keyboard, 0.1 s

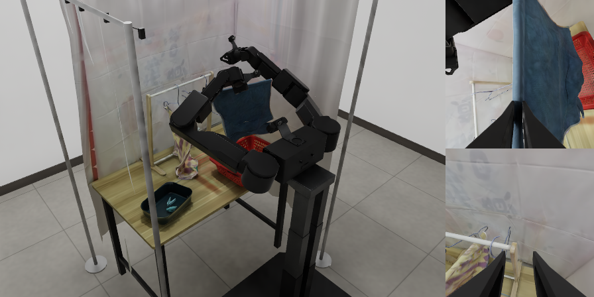R 6 790 2020, -77 35 53, 57 -1 82, 31. L 85 795 1677, 20 63 75, 32 68 -66, 9. Base. Camera 1343, 0 56 83, 100 0 0

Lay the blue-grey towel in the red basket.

R> d7 r13 w4 j1 L> d10 f10 w7 k1 x9
